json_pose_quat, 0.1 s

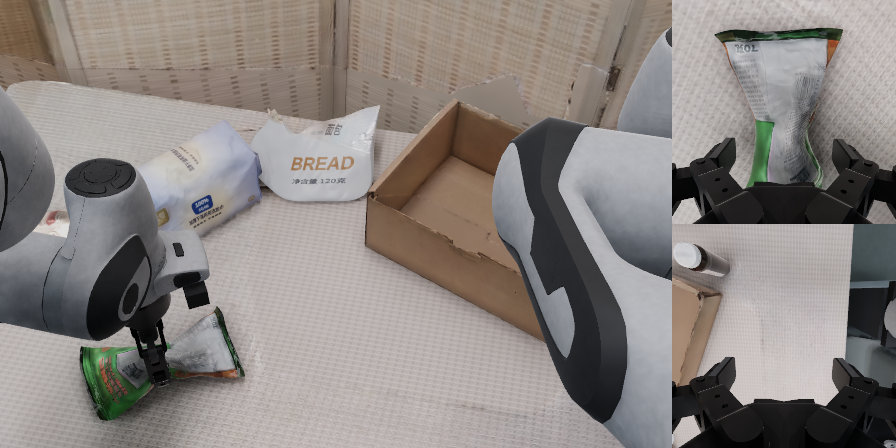R 333 -253 316, -1 2 -100, -100 3 1, 85. L 369 244 53, -1 0 -100, -87 -50 1, 85. Camera -149 -91 991, 63 12 -77, 18 -98 0
{"right": {"position": [0.333, -0.253, 0.316], "rotation": [0.004, -0.697, 0.717, 0.009], "gripper": 0.085}, "left": {"position": [0.369, 0.244, 0.053], "rotation": [0.004, 0.866, -0.500, -0.004], "gripper": 0.085}}

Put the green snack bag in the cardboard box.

{"left": {"position": [0.371, 0.245, 0.036], "rotation": [0.002, 0.866, -0.500, -0.003], "gripper": 0.082}}
